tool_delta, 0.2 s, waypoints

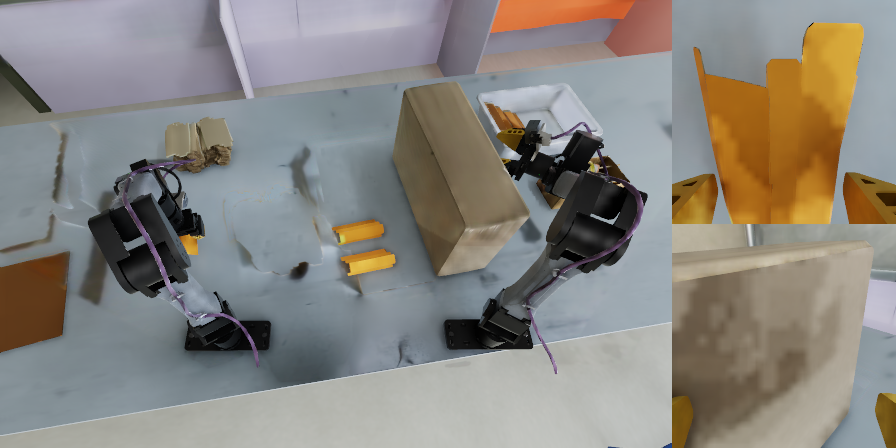R 388 673 602, -83 5 56, 56 3 83, 92. L -410 813 429, -4 100 1, 97 3 24, 61. Camera 879, -1 87 50, 100 1 0

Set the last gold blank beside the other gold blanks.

R502497503502500500501 L495555505498498529499
